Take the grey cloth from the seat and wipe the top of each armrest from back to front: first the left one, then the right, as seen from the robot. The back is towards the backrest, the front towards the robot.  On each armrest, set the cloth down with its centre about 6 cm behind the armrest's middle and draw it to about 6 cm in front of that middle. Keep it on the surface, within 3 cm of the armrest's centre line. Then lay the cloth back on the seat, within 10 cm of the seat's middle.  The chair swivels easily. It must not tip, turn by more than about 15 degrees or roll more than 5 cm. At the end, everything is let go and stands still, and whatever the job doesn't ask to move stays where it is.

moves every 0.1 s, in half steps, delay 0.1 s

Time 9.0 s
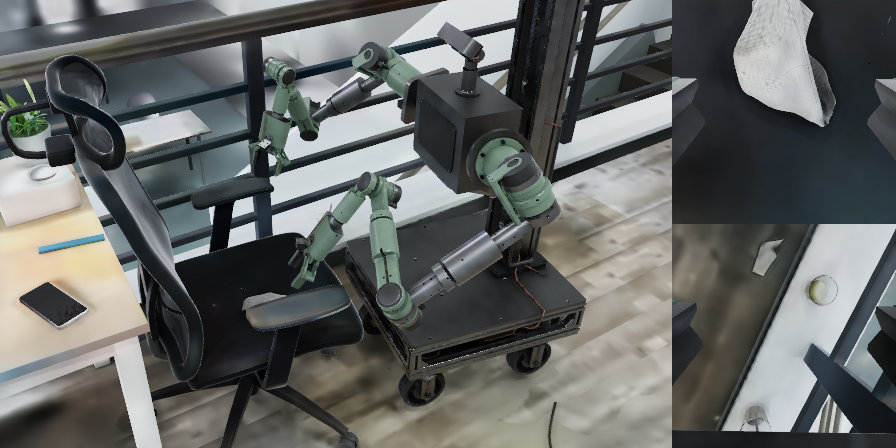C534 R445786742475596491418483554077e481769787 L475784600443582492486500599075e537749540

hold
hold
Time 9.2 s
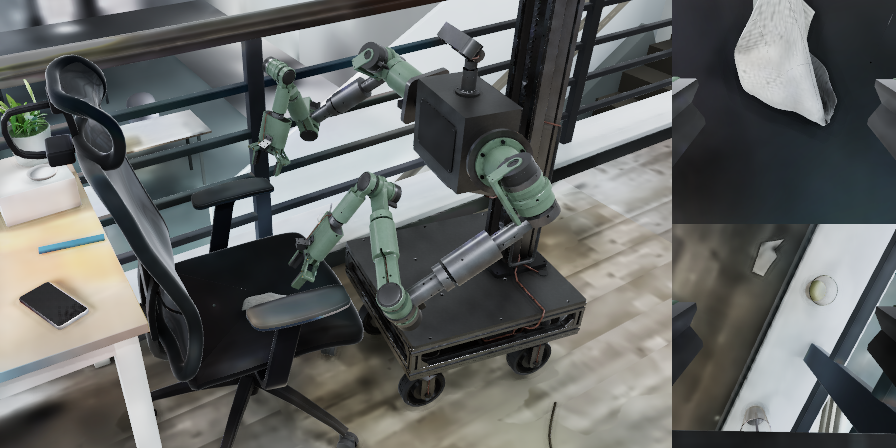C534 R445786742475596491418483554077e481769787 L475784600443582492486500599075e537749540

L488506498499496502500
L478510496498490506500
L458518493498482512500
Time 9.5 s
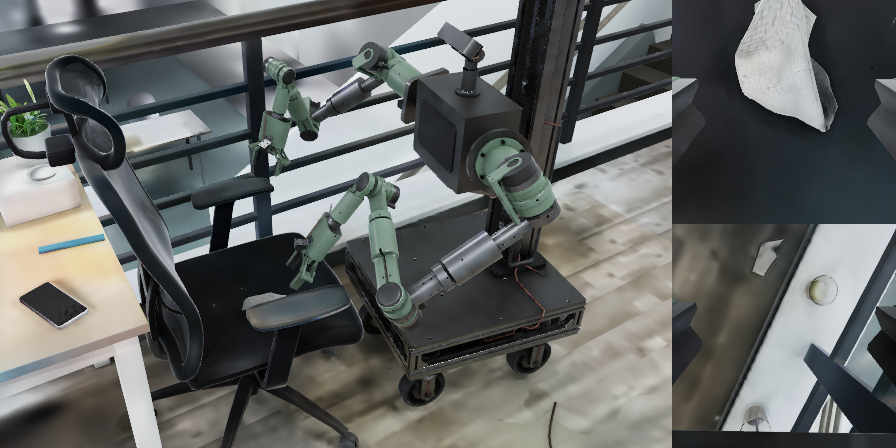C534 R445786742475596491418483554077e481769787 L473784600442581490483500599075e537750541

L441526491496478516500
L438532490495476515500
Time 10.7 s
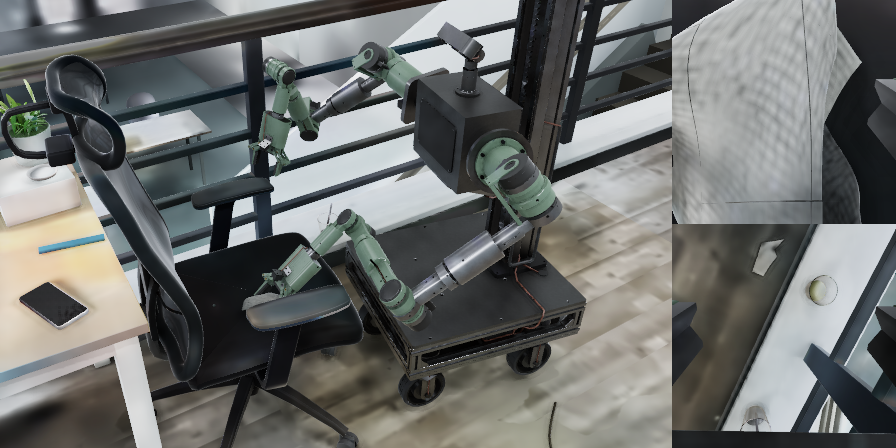C534 R445786742475596491418483554077e481769787 L453808597431565467456500590075e540759554

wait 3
L500500500500500500495
L498500499500500500495
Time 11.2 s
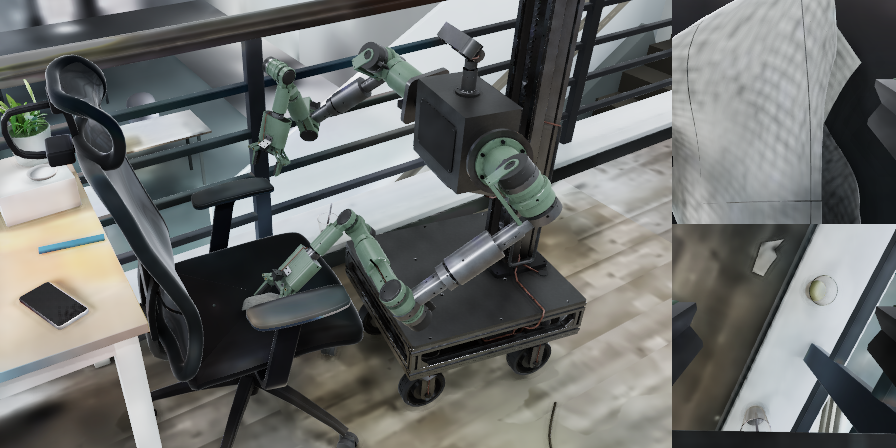C534 R445786742475596491418483554077e481769787 L453808597431565467456500590074e540759554

L498500499500500500495
L500500500500500500491
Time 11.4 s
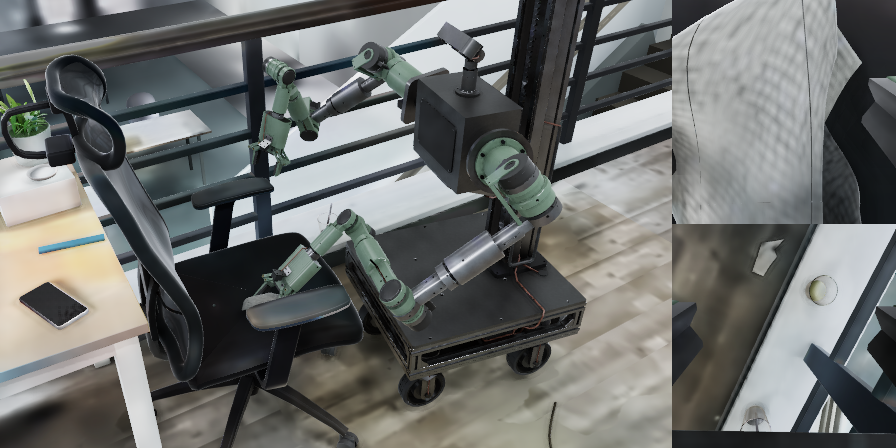C534 R445786742475596491418483554077e481769787 L453808597431565467456500590070e540759554

L500500500500500500491
L498500499500500500491
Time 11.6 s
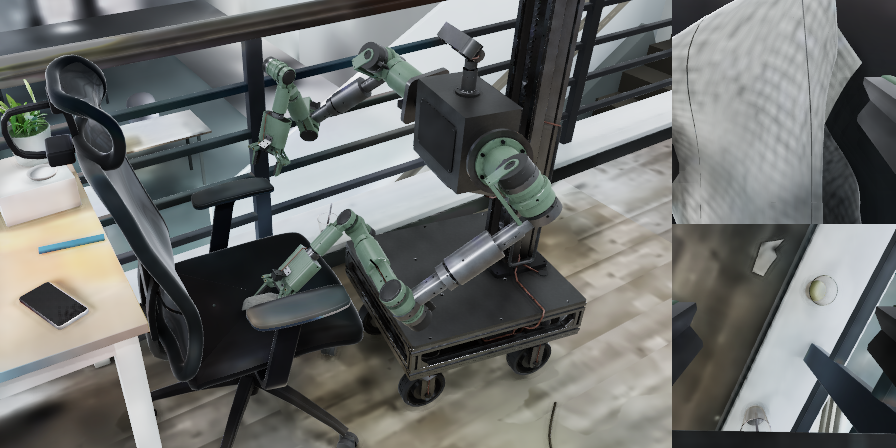C534 R445786742475596491418483554077e481769787 L453808597431565467456500590064e540759554

L500500500500500500491
L500500500500500500491
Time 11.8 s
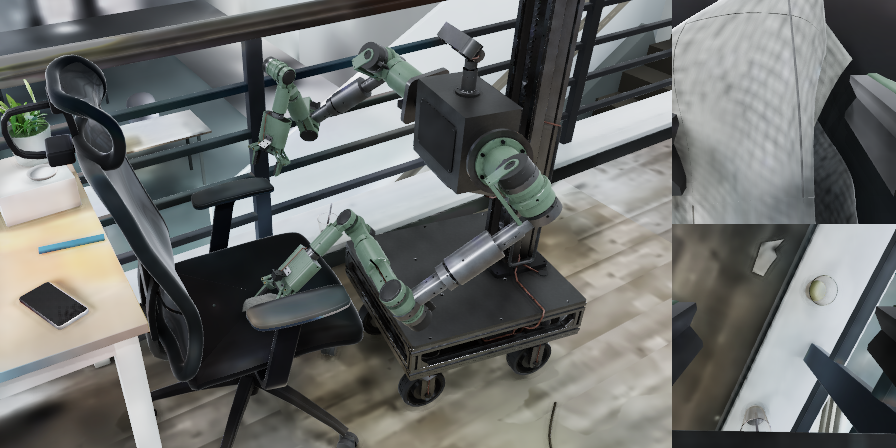C534 R445786742475596491418483554077e481769787 L453808597431565467456500590057e540759554

L500500500500500500491
L500500500500500500491
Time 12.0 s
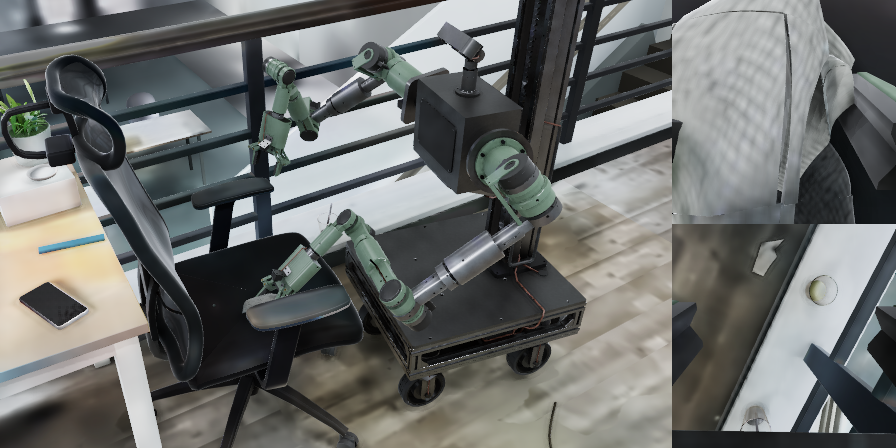C534 R445786742475596491418483554077e481769787 L453808597431565467456500590049e540759554

L501500498500500500491
L500500500500500500491
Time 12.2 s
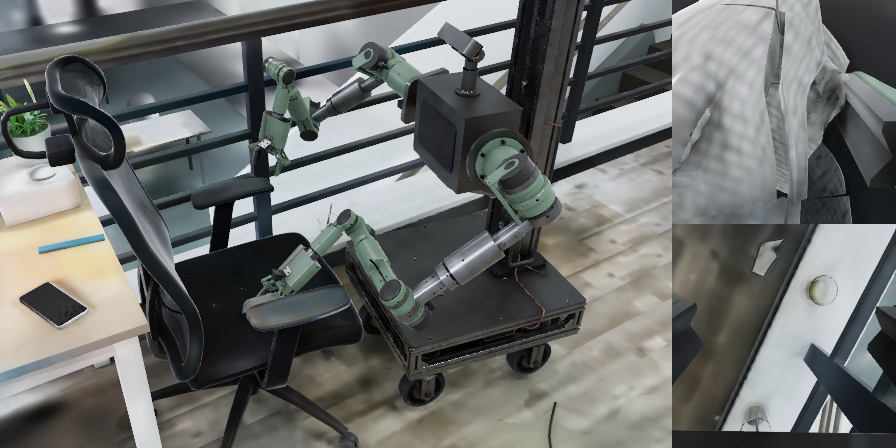C534 R445786742475596491418483554077e481769787 L453808597431565467456500590046e540759554

L500500500500500500491
L500500500500500500495
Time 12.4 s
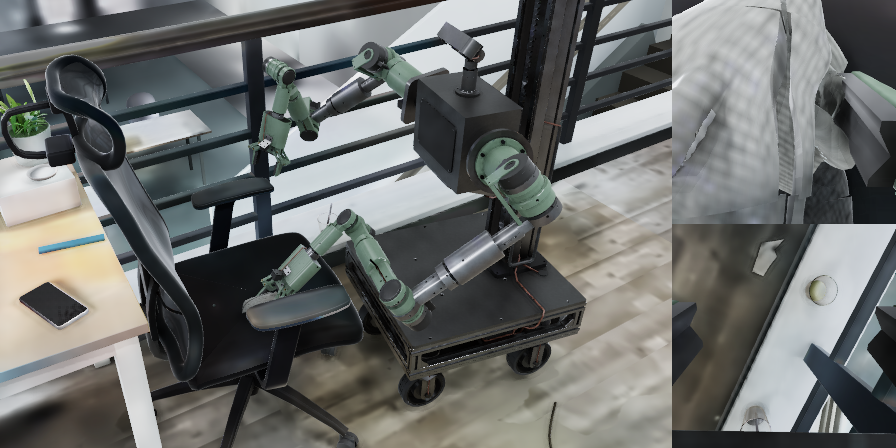C534 R445786742475596491418483554077e481769787 L453808597431565467456500590046e540759554

L500482500500500500495
L500466500500500500495
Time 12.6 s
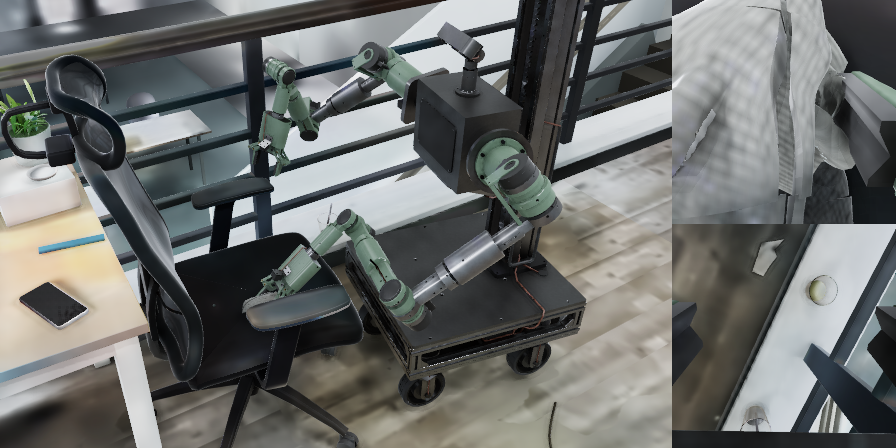C534 R445786742475596491418483554077e481769787 L453807597431565467456500590046e540758554

L499434497500508500505
L499408496500516500500
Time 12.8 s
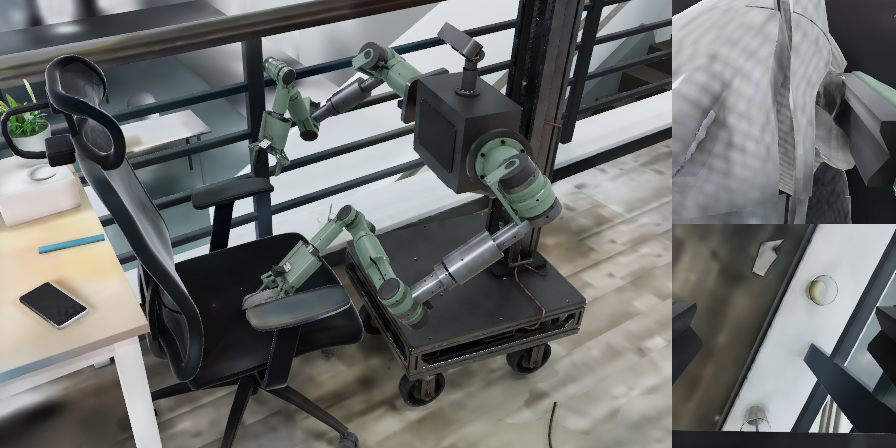C534 R445786742475596491418483554077e481769787 L453803597431565468458500591046e539757553

L498402493502526501500
L497404490502534501500
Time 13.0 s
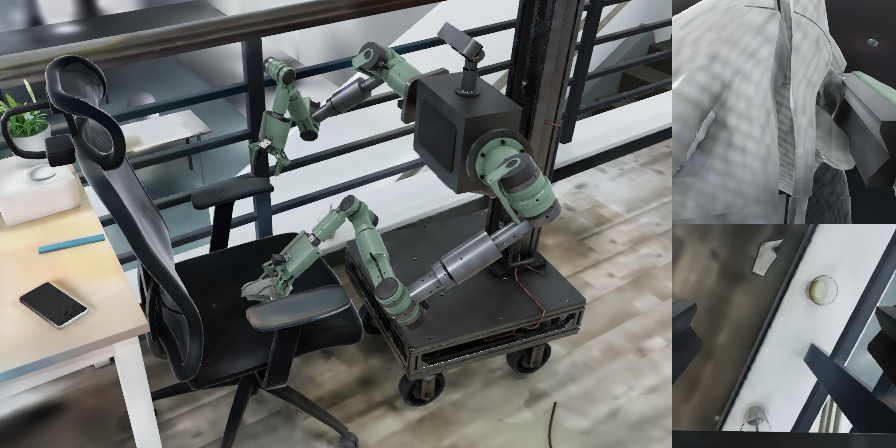C534 R445786742475596491418483554077e481769787 L453793597429565474466500594046e537753548

L498432489499524502500
L497460490499512502500
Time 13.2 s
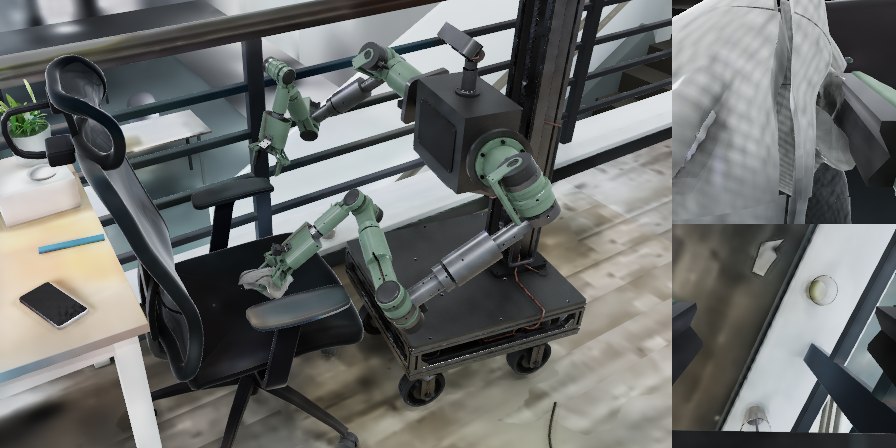C534 R445786742475596491418483554077e481769787 L453783596426565482476500597046e537749540

L499482497
L501494498
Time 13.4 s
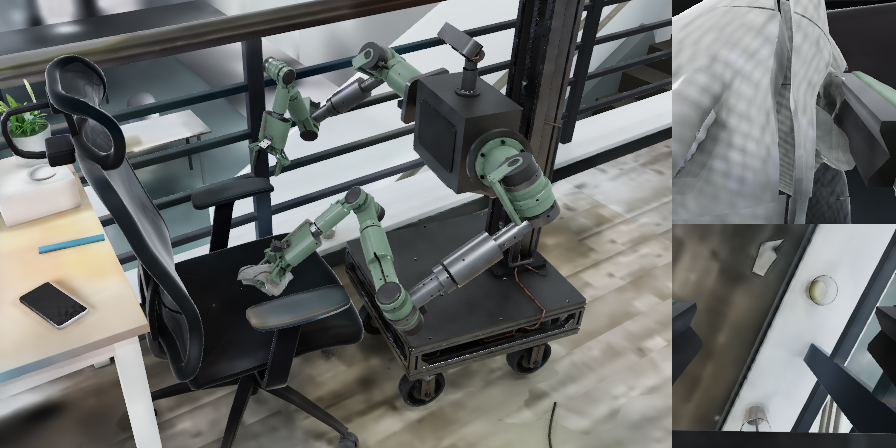C534 R445786742475596491418483554077e481769787 L453780596425565485480500598046e537747537

hold
hold
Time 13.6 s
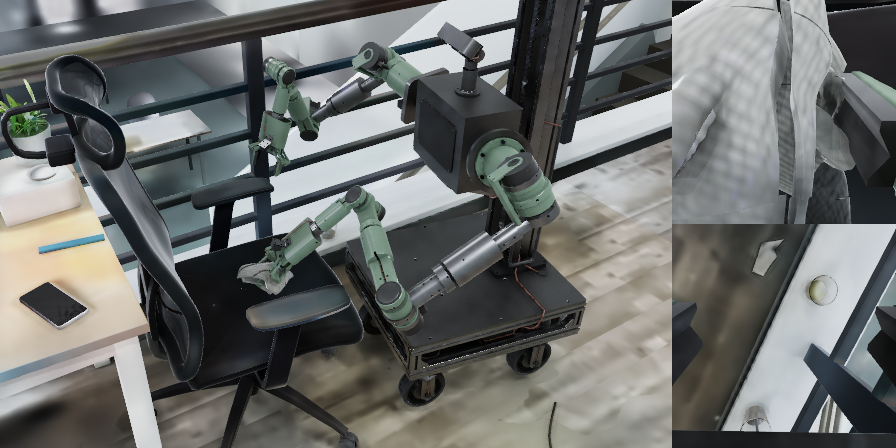C534 R445786742475596491418483554077e481769787 L453780596425565485481500598046e537746537

hold
L498486499500506500500
L499472497500512500500
L501440492502522501500
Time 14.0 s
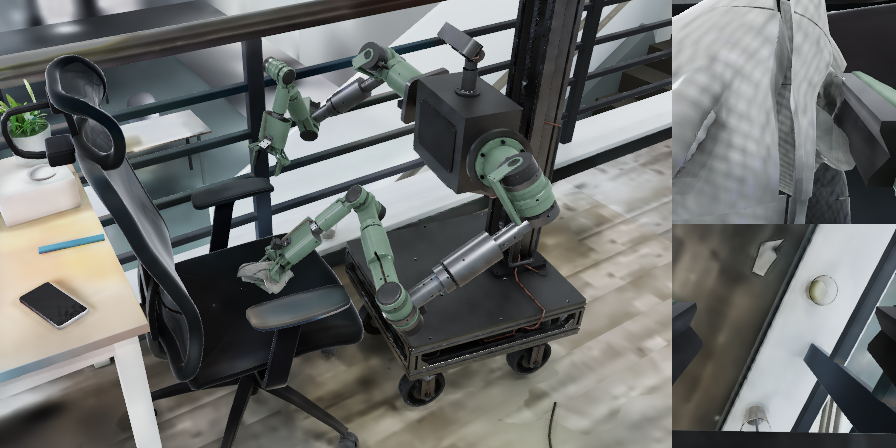C534 R445786742475596491418483554077e481769787 L453778596425565488484500599046e537745535

L500414489502532501500
L502406477500538500500
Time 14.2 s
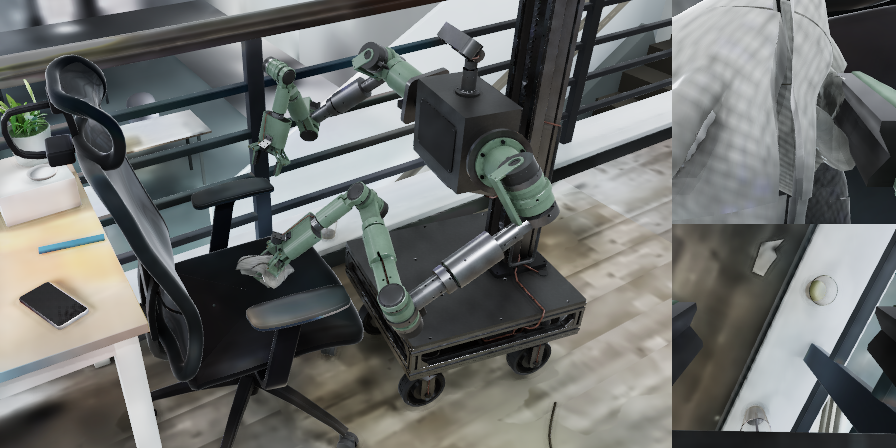C534 R445786742475596491418483554077e481769787 L453770595424565496495500600046e538741528

L506408466500544500500
L515424448502546501500e572458386
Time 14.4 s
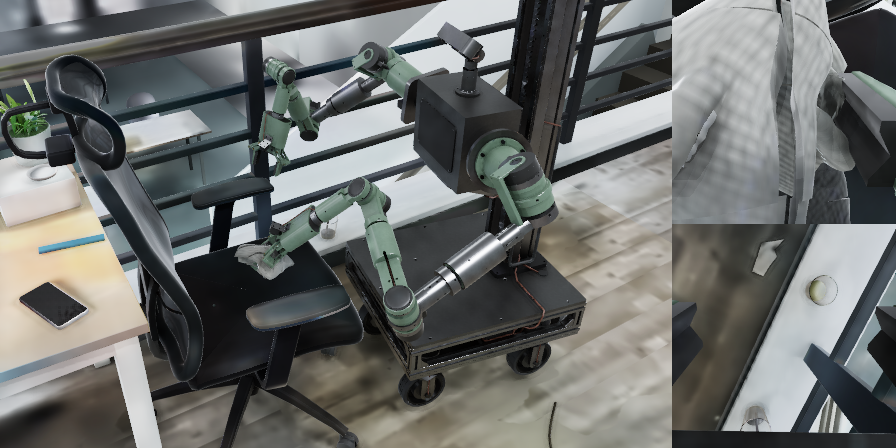C534 R445786742475596491418483554077e481769787 L454761593425565508511500599046e541735518

L520436433502546501500e591464384
L526462416503544499500
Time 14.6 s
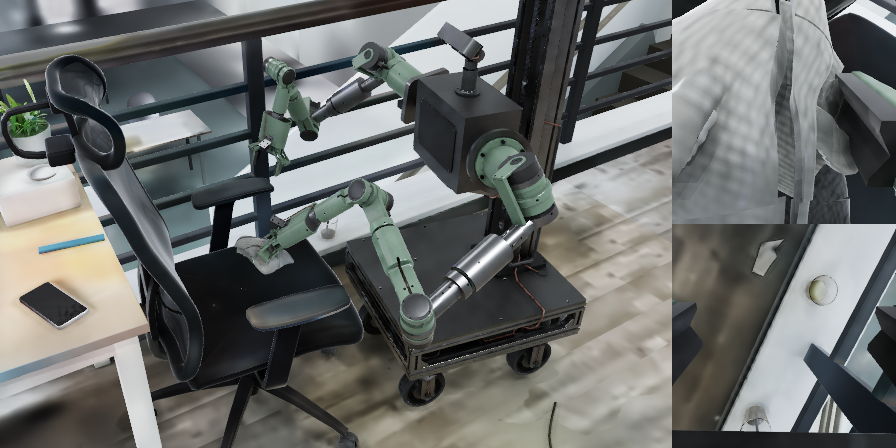C534 R445786742475596491418483554077e481769787 L456751586428565526535501594046e552729503

L532480407503542499500
L533494399503538499500
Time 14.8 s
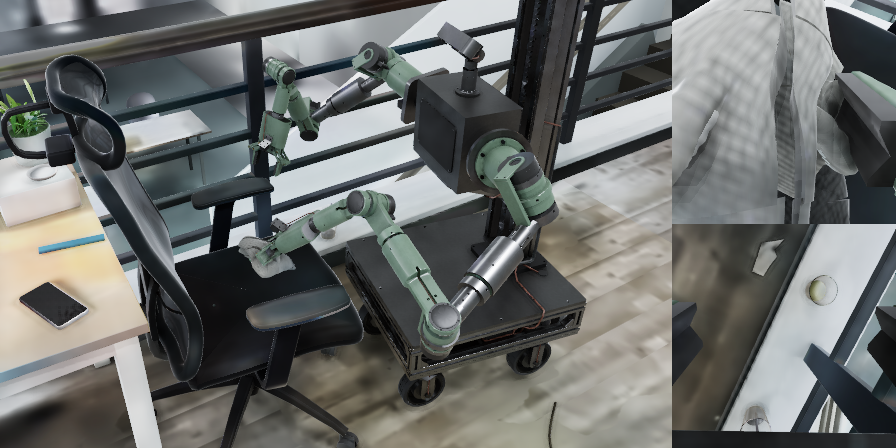C534 R445786742475596491418483554077e481769787 L458749578432564535547501588046e560725494

L536506402503538497500
L533524410503534497500e569502470
